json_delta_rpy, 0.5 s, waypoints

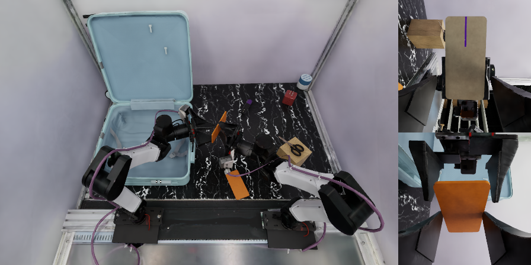R 284 -27 243, 43 90 -2, 1 1 100, 62. L 278 7 242, 32 -95 -2, 2 -1 100, 87. Camera -197 10 958, 55 5 -83, 4 -100 -4

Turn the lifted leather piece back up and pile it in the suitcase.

{"right": {"grip": 0.24}, "left": {"position": {"x": 0.2, "y": -3.6, "z": 0.0}, "rotation": {"roll": -0.1, "pitch": 0.1, "yaw": 0.8}, "grip": 0.95}}
